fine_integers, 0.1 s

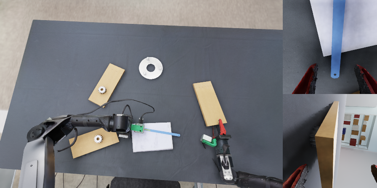R 347 -375 68, 97 -2 -26, 26 4 97, 79. L 342 77 24, -1 -4 -100, -99 17 0, 46. Camera 310 -7 872, 24 1 -97, -1 -100 -1
34723,-37513,6820,13712,14084,10327,7855,34208,7722,2433,20094,-23742,389,4613

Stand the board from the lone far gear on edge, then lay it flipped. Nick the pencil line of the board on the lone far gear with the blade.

36154,-37297,6844,13736,14055,10362,7964,34088,7545,1413,20012,-23720,470,4522
